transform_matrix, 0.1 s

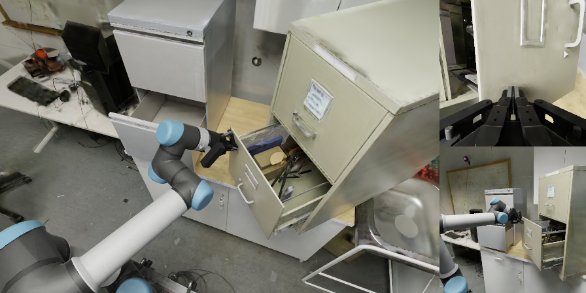R 542 -139 395, 56 -52 -65, -48 44 -76, 1. Camera 19 -301 1102, 57 23 -79, 39 -92 1
matrix: -0.677 -0.478 0.559 0.542 -0.736 0.437 -0.517 -0.139 0.003 -0.762 -0.648 0.395; gripper: 0.001

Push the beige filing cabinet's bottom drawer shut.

matrix: -0.676 -0.474 0.564 0.616 -0.737 0.435 -0.517 -0.207 0.000 -0.765 -0.644 0.397; gripper: 0.000
